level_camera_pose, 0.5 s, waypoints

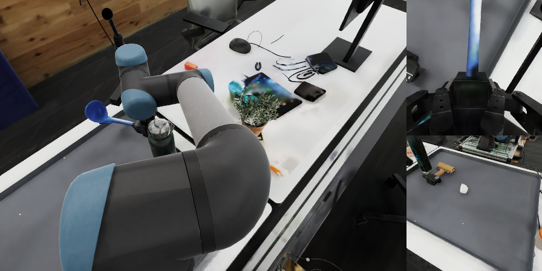R -181 698 542, 0 100 -1, 29 1 96, 43. Camera 812, 0 81 59, 100 0 0
R455674385500600499529501596043

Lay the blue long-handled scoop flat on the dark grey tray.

R430673354500600500535500594003
